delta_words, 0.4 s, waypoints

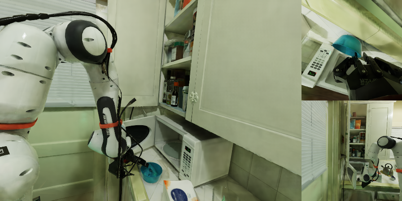R -1 456 654, 76 57 33, -58 36 73, 30. Camera 503, 1 13 99, 100 -7 0

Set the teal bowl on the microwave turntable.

R right 4 down 5 away 4 tipaway 2 ccw 1 close 1
